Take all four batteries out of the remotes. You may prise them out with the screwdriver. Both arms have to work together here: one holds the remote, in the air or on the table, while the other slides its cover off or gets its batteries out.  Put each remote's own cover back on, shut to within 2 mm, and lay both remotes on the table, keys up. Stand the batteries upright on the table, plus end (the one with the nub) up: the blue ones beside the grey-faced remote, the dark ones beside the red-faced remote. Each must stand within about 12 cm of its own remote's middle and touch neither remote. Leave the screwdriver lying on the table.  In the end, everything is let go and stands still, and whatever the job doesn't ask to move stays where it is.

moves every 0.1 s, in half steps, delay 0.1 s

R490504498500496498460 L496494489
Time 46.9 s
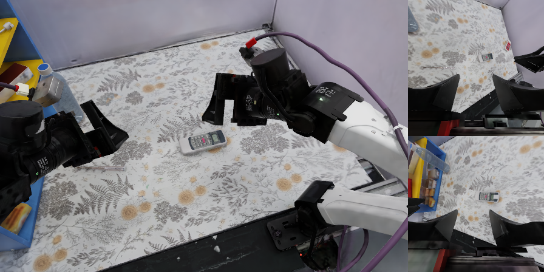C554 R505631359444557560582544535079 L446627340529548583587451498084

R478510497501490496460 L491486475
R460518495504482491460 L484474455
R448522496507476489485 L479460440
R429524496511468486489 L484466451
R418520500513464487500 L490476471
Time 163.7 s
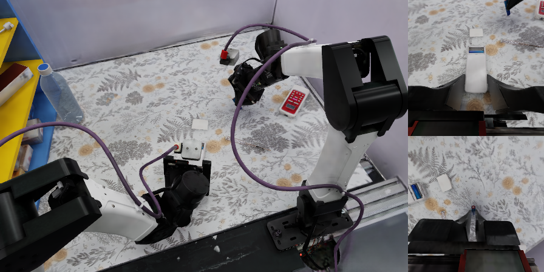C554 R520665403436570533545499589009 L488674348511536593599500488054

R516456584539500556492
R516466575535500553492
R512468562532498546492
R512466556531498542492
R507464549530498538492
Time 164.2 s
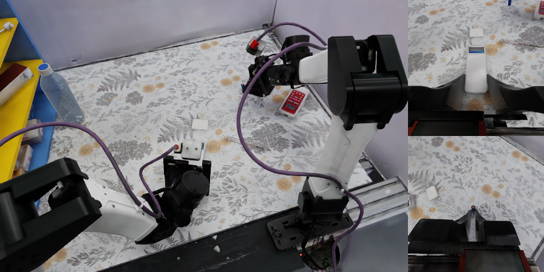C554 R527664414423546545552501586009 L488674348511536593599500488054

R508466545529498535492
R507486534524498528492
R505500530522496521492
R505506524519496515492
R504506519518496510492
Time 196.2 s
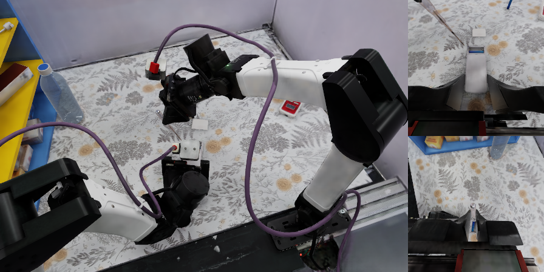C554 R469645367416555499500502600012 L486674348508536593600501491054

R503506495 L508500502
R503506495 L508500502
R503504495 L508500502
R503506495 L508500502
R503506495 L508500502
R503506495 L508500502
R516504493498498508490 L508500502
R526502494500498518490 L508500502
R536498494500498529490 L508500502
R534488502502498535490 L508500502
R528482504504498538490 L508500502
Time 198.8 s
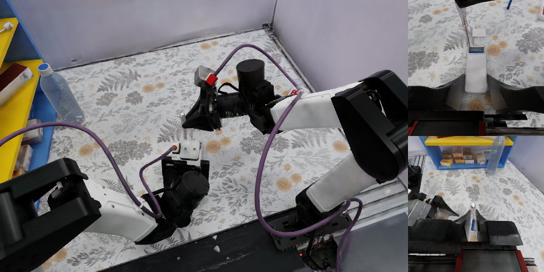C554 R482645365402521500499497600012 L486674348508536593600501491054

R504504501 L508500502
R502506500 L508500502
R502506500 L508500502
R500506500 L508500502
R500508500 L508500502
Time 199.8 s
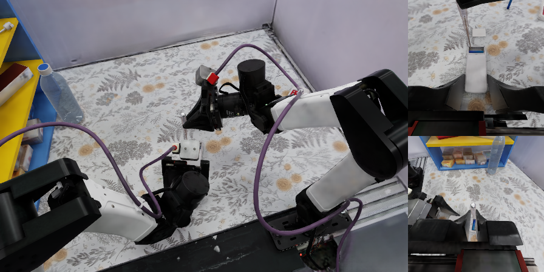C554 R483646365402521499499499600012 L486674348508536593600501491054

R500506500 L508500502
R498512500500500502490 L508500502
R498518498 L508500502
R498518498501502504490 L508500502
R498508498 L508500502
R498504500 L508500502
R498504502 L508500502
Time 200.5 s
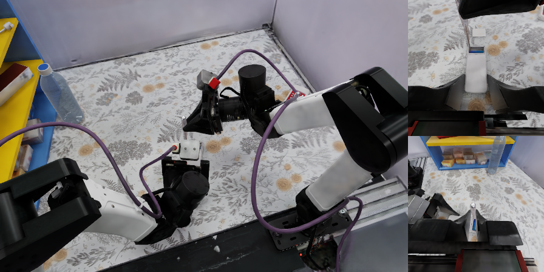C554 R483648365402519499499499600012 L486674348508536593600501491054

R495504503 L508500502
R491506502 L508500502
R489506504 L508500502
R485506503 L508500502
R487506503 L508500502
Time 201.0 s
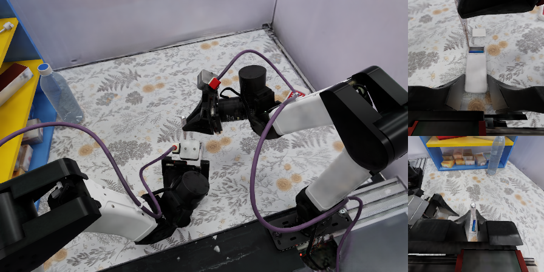C554 R482648365402518500499499600012 L486674348509536593600501491054

R491506504 L508500502
R491506504 L508500502
R493506503 L508500502
R493506503 L508500502
R493506503 L508500502
R493506503 L508500502
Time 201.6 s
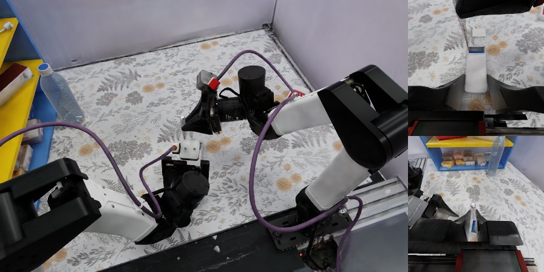C554 R481649365402518499499499600012 L486674348509536593600501491054

R497502505 L508500502
R499494506 L508500502
R499492504 L508500502
R497492503 L508500502
R498492502 L508500502
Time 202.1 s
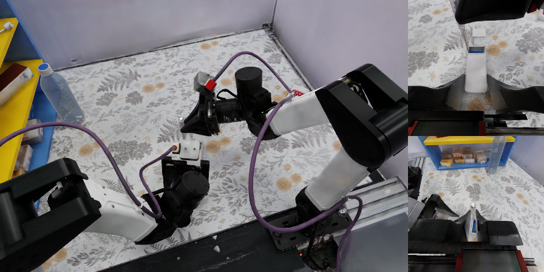C554 R481650365402520500500500600012 L486674348509536593600501491054

R500492502 L508500502
R500492502 L508500502
R500492502 L508500502
R498494500 L508500502
R498500500 L508500502
R500506500 L508500502
R500506500 L508500502
R502510500 L508500502
R500516498 L508500502
R502518498 L508500502
R501516496 L508500502
R503516497 L508500502
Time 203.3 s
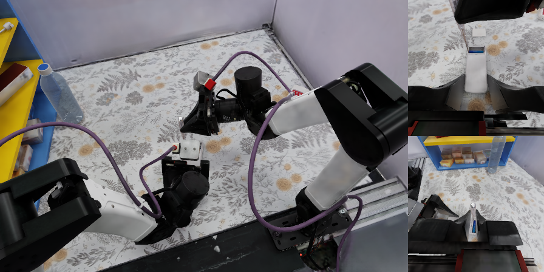C554 R481650365402519500500501600012 L486674348509536593600501491054

R503516495 L508500502
R503516497 L508500502
R503516497 L508500502
R503516497 L508500502
R505514497 L508500502
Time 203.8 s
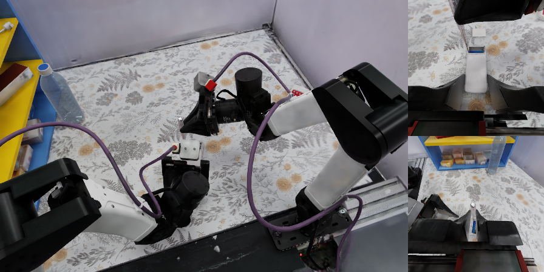C554 R481650365402518499499499600012 L486674348509536593600501491054

R504514499 L508500502
R504514499 L508500502
R502514498 L508500502
R502512500497502495490 L508500502
R504512501497502495490 L508500502
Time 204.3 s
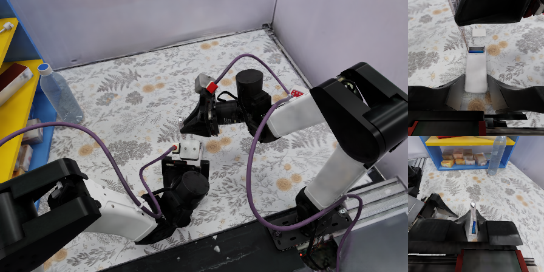C554 R481650365401517499499498600012 L486674348509536593600501491054

R504512501497502495490 L508500502
R504512501497502495490 L508500502
R502510498495502497490 L508500502
R502510500495502497490 L508500502
R502510500495502497490 L508500502
R502510500495502497490 L508500502
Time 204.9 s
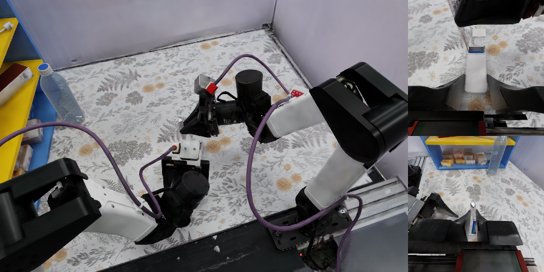C554 R480651365402517499499497600012 L486674348509536593600501491054

R502508500 L508500502
R502506500 L508500502
R502506500 L508500502
R502506500 L508500502
R502506500 L508500502
R502506500 L508500502
R502506500 L508500502
R502504500 L508500502
R502504500 L508500502
R502504500 L508500502
R502504500 L508500502
R502504500 L508500502
R502504500 L508500502
R502504498 L508500502
R502504500 L508500502
R496504501496500491490 L508500502
R491504502495502485490 L508500502
R485504503495502478490 L508500502
R485506501498502475490 L508500502
R485506503498502473490 L508500502
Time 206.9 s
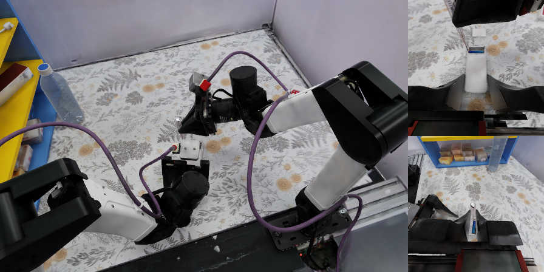C554 R479651366403525499500501600012 L486674348509536593600500491054

R485506503500500471490 L508500502
R491504502501500480490 L508500502
R492504500501500480490 L508500502
R490504498501498480490 L508500502
R492504498500498484490 L508500502
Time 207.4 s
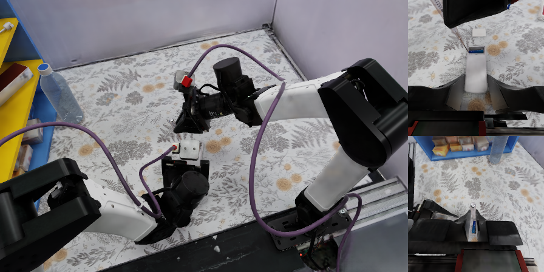C554 R475652366408539499500502600012 L486674348509536593600500491054

R490504500500498482490 L508500502
R490504500500498482490 L508500502
R492504500500500484490 L508500502
R496504499500500490490 L508500502
L508500502
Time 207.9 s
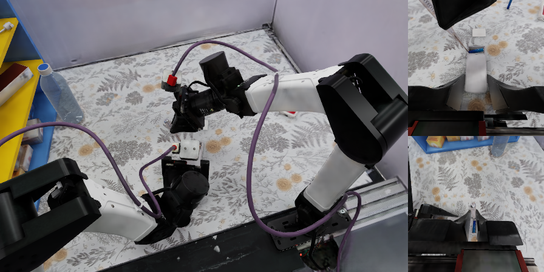C554 R473653366412548499500503600012 L486674348509536593600500491054

L508500502
L508500502
L508500502
L508500502
L508500502
L508500502
L508500502
L508500502
L508500502
L508500502
L508500502
R496484501 L508500502
R489466502 L508500502
R485450503 L508500502
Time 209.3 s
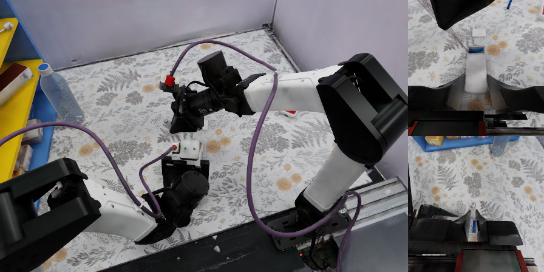C554 R473653366413550499500503600012 L486674348509536593600501490054

R479434503 L508500502
R477436501500498508490 L508500502
R473438502503496515490 L508500502
R465432502507492524490 L508500502
R461430501508490527490 L508500502
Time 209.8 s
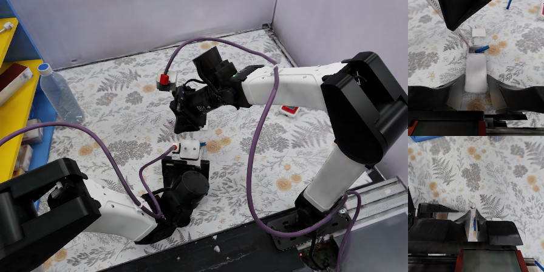C554 R476654366420560501505506600012 L486674348509536593600501490054

R459428501508490528490 L508500502
R459428501508490528490 L508500502
R460430503508490528490 L508500502
R462432504508490527490 L508500502
R467440503509490525490 L508500502
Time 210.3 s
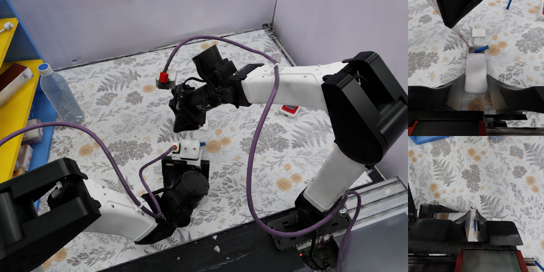C554 R475651367418558500505506600012 L486674348509536593600501490054

R473450502510492521490 L508500502
R479464503509494516490 L508500502
R486476507508498512490 L508500502
R492490508507500506490 L508500502
R498498508 L508500502
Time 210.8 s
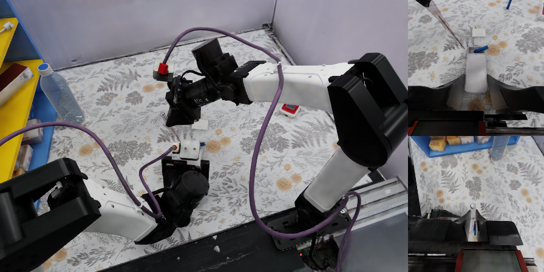C554 R471645366413550498500504600012 L486674348509536593600501490054

R501504504 L508500502
R503506503 L508500502
R503506503 L508500502
R504508501 L508500502
R504506501 L508500502
R504506501 L508500502
R504506501 L508500502
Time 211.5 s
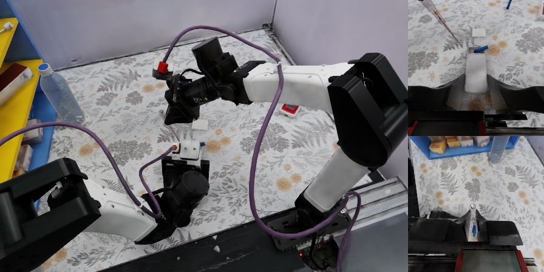C554 R471644367413549499500503600012 L486674348509536593600501490054

R504506501 L508500502
R504506501 L508500502
R504506499 L508500502
R502504498 L508500502
R502504498 L508500502
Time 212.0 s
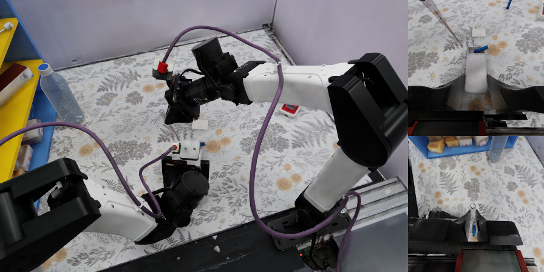C554 R471645367413550500502502600012 L486674348509536593600501490054

R517502498499502487490 L508500502
R529500498497504477490 L508500502
R541496499499506467490 L508500502
R545486502500506463490 L508500502
R553490500502508457490 L508500502
R563498496499508452490 L508500502
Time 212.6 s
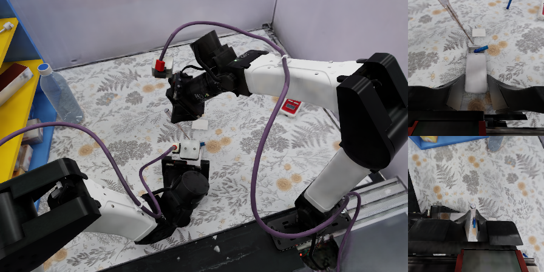C554 R476643368422562503505502600012 L486674348509536593600501490054

R569506495498510446490 L508500502
R573512496496510444490 L508500502
R576522499493510441490 L508500502
R582538500490512438490 L508500502
R585558503484514437490 L508500502
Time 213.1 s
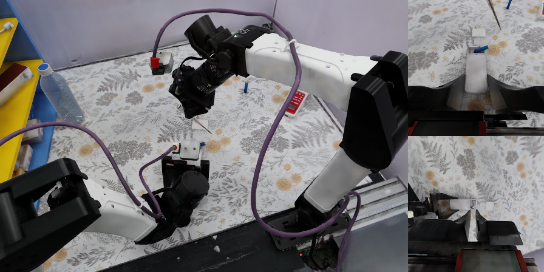C554 R488642368445583508512499599012 L486674348509536593600501490054

R587568504482514436490 L508500502
R585570505482516436490 L508500502
R582568508483516439490 L508500502
R584564511485516439490 L508500502
R583562513485518441490 L508500502
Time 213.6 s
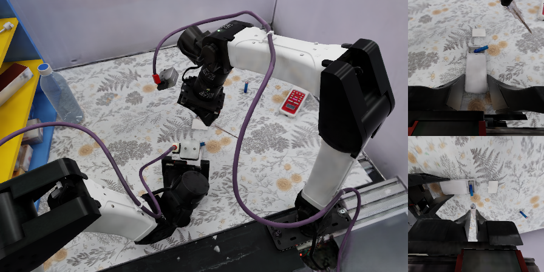C554 R499653369476597503518502598012 L486674348509536593600501490054

R585558513485518441490 L508500502
R587556516485520441490 L508500502
R588554512485522439490 L508500502
R587552507483524439490 L508500502
R573556504487520450490 L508500502
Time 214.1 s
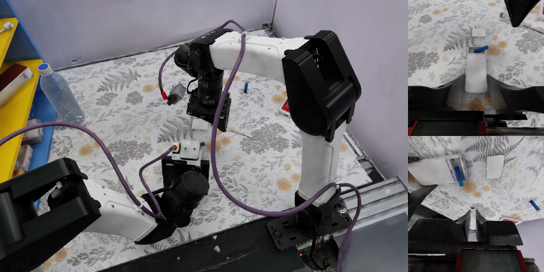C554 R510663372507600497527501596012 L486674348509536593600501490054

R559556501490516463490 L508500502
R548550499494512474490 L508500502
R540548497494510480490 L508500502
R536550494492510482490 L508500502
R534546493491510484490 L508500502
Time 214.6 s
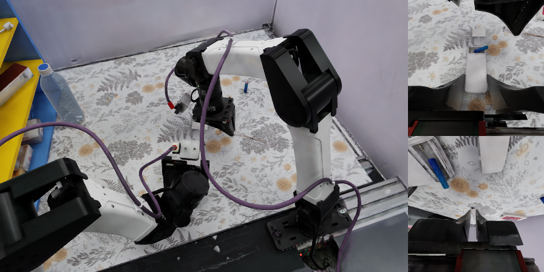C554 R514669373515599496529499596012 L486674348509536593600501490054

R532542493491508486490 L508500502
R531538491493508486490 L508500502
R529538490493508486490 L508500502
R529540488493508486490 L508500502
R529540488491506486490 L508500502
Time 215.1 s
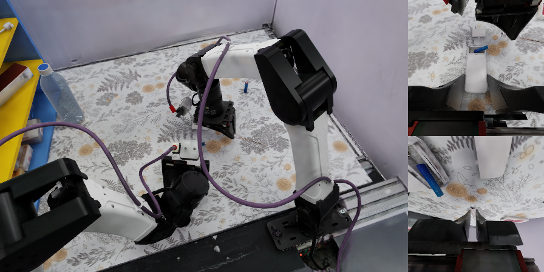C554 R514673374516599496530499595012 L486674348509536593600501490054

R530534486491506488490 L508500502
R527528488492506488490 L508500502
R528524486492506488490 L508500502
R530520486491506488490 L508500502
R530520486491506488490 L508500502
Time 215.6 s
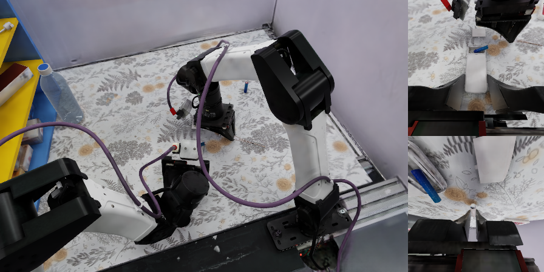C554 R514675374516599496530499595012 L486674348509536593600501490054

R530518486491506488490 L508500502
R528516486491506488490 L508500502
R521510488494504490490 L508500502
R512502491495504493490 L508500502
R508498494 L508500502
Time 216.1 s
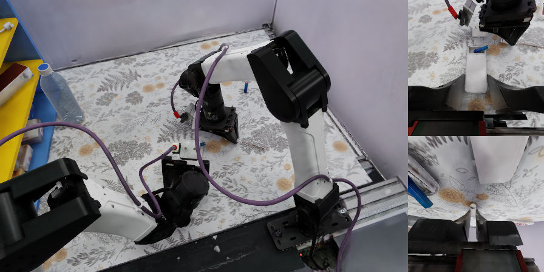C554 R517678373520598493532500595012 L486674348509536593600501490054

R503498495 L508500502
L508500502
L508500502
L508500502
L508500502
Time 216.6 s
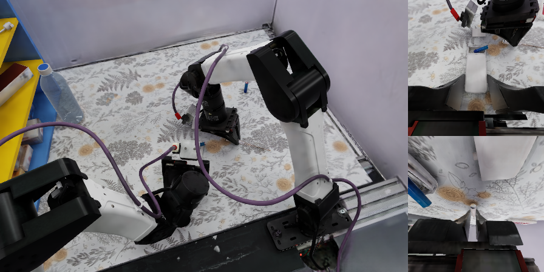C554 R518678372522597491533501594012 L486674348509536593600501490054

R497498503 L508500502
R497498503 L508500502
R497498503 L508500502
R497498503 L508500502
R497498503 L508500502
R497498503502498502535 L508500502
R497498503502498502535 L508500502
R497498503502498500531 L508500502
R497498503 L508500502
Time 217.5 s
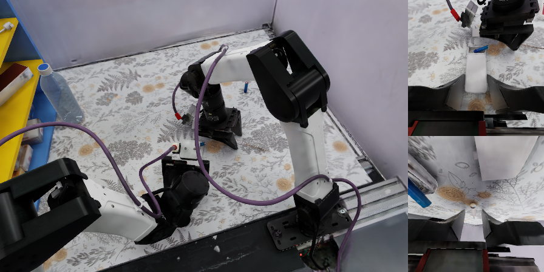C554 R518678372522597491533501594046 L486674348509536593600501490054

R497498503 L508500502
R497498503 L508500502
R497500503 L508500502
R498500502 L508500502
R498500502 L508500502
R498500502 L508500502
R496500501 L508500502
R496500501 L508500502
L508500502
L508500502
L508500502
L508500502
L508500502
L508500502
L508500502
L508500502
R500490500 L508500502
R500482500 L508500502
R500468500 L508500502
R502456498 L508500502
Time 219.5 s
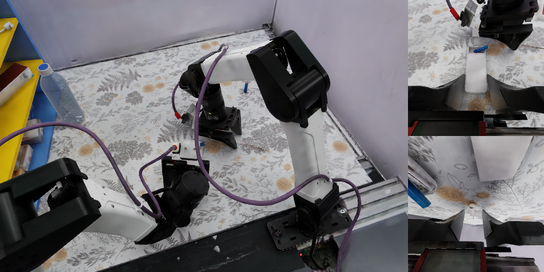C554 R517677373521597493533500594046 L486674348509536593600501490054

R499440494 L508500502
R496426489 L508500502
R487430487501496513500 L508500502
R481442483502492525500 L508500502
R476458478504486538474 L508500502
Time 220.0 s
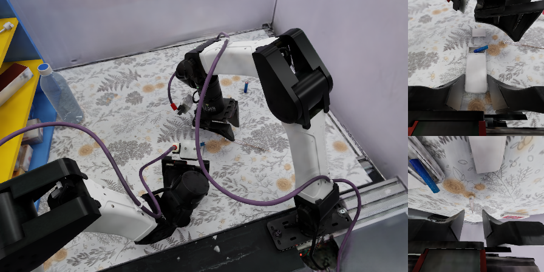C554 R515668374518598496532498595046 L486674348509536593600501490054

R469474474502482546474 L508500502
R461494473501480549480 L508500502
R450502476501478551500 L508500502
R445504481502478554500 L508500502
R440502484504478554500 L508500502
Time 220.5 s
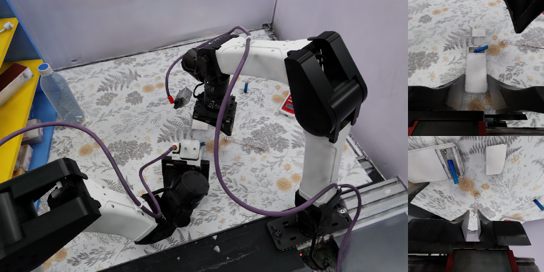C554 R509664370491600500520502598020 L486674348509536593600501490054

R438500486506478557500 L508500502
R437498488505478559500 L508500502
R451498491504482546500 L508500502
R452498493504484544500 L508500502
R456496494503486542500 L508500502
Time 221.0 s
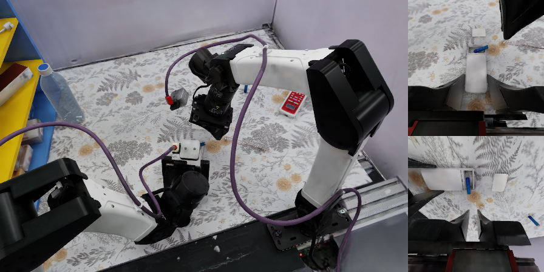C554 R501664368467594502509501600020 L486674348509536593600501490054

R461498493503486540500 L508500502
R468494495501490533500 L508500502
R470494495501490531500 L508500502
R473494494501490531500 L508500502
R473496492501490531500 L508500502
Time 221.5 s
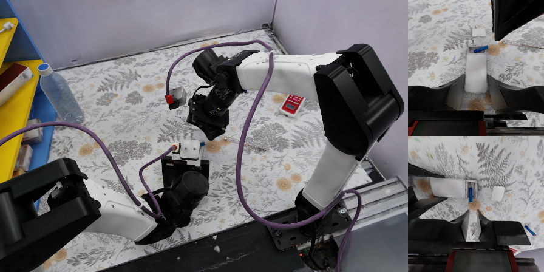C554 R497664368455589501504501600020 L486674348509536593600501490054

R471494491501490531500 L508500502
R473492494501490531500 L508500502
R479492495501492525500 L508500502
R485494494500494518500 L508500502
R489494495501496515500 L508500502
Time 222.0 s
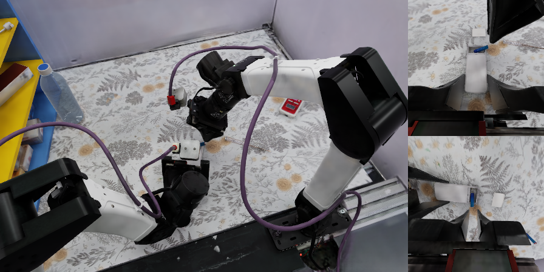C554 R494664367447585501501500600020 L486674348509536593600501490054

R491496494499496514500 L508500502
R494496492497496512500 L508500502
R495496493497496512500 L508500502
R497496493498498510500 L508500502
R497498495499498506500 L508500502
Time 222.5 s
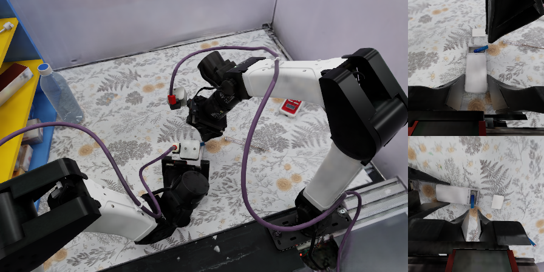C554 R494663367443582500499500600020 L486674348509536593600501490054

L508500502
L508500502
L508500502
L508500502
L508500502
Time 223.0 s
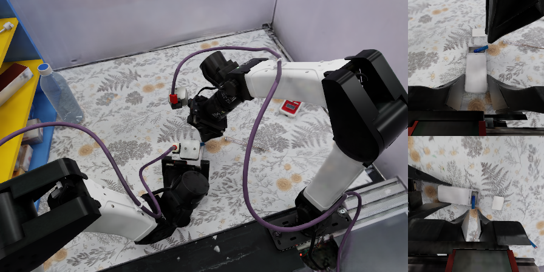C554 R493663366442582499499500600020 L486674348509536593600501490054

R500512498499502494500 L508500502
R497520495499504487500 L508500502
R497528495501504488500 L508500502
R500534498501504488500 L508500502
R502536500500504490500 L508500502
R504532501498506491500 L508500502
R504532499498506491500 L508500502
R504532499498504491500 L508500502
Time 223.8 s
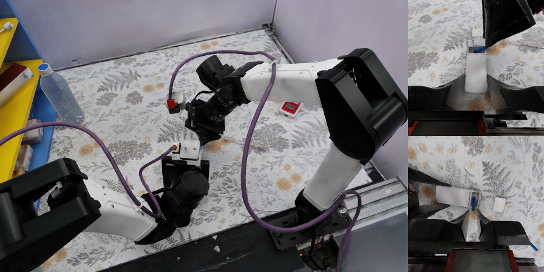C554 R492666366443582499498499600020 L486674348509536593600501490054

R505536497498504491500 L508500502
R507536497498504491500 L508500502
R507530497498504491500 L508500502
R506522499500504492500 L508500502
R504518499499504494500 L508500502
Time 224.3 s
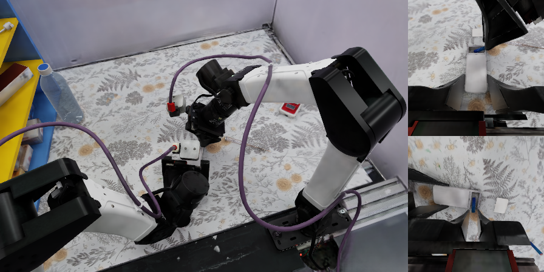C554 R492669366444583499498499600020 L486674348509536593600501490054

R504518499499504494500 L508500502
R505518497500504492500 L508500502
R505516497497504493500 L508500502
R504510499499504496500 L508500502
R502506498 L508500502
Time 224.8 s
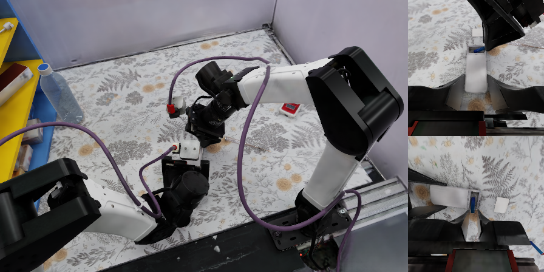C554 R493671366446584500499500600020 L486674348509536593600501490054

L508500502
L508500502
R498496500 L508500502
R498496500 L508500502
L508500502
L508500502
L508500502
L508500502
L508500502
L508500502
R500498500500500500481 L508500502
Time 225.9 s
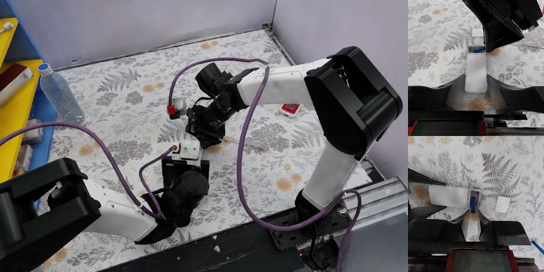C554 R493671366446584500500500600016 L486674348509536593600501490054

R500496500500500500481 L508500502
R500498500500500500489 L508500502
R500498500500500500492 L508500502
R500498500500500500492 L508500502
R500498500500500500492 L508500502
L508500502
L508500502
L508500502
L508500502
L508500502
L508500502
L508500502
L508500502
L508500502
L508500502
L508500502
L508500502
L508500502
R500490500 L508500502
R500482500 L508500502
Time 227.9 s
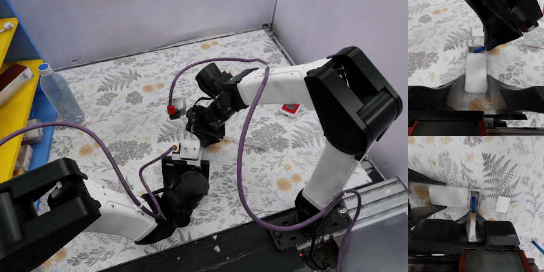C554 R494671366447585500500500600009 L486674348509536593600501490054

R498468502 L508500502
R497456505 L508500502
R496442509 L508500502
R501436513 L508500502
R515444522505492489492 L508500502
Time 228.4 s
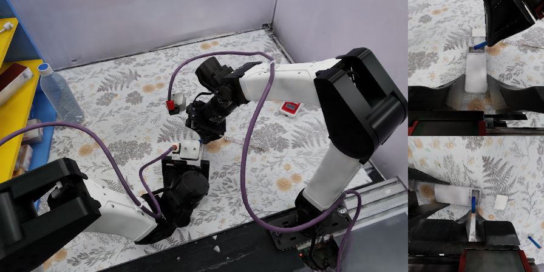C554 R493663366447585500500500600009 L486674348509536593600501490054

R527456533507486477492 L508500502
R547476548512480464492 L508500502
R563502557513476454492 L508500502
R579522559512476445492 L508500502
R584526562511474443492 L508500502
